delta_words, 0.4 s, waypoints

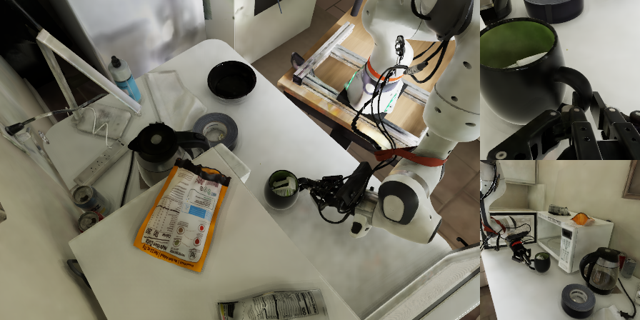R 209 861 355, -69 49 53, 65 12 75, 15. Camera 922, 0 89 45, 100 0 0

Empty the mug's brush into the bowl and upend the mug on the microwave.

R left 8 up 37 away 17 tipaway 0 close 15
